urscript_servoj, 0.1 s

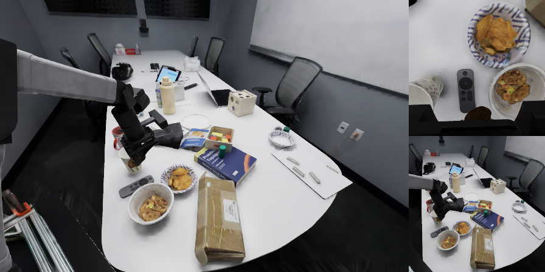R joints 20 117 89 -53 7 37, 361 138 168, 18 -6 -98, -30 -95 1, 38. Camera 163 -281 580, 67 45 -59, 58 -82 4
servoj([0.3523, 2.0473, 1.5485, -0.9217, 0.1255, 0.6462])
rq_move(125)

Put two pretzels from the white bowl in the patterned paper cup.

servoj([0.4604, 2.2067, 1.7960, -1.0291, 0.1279, 0.6312])
rq_move(134)
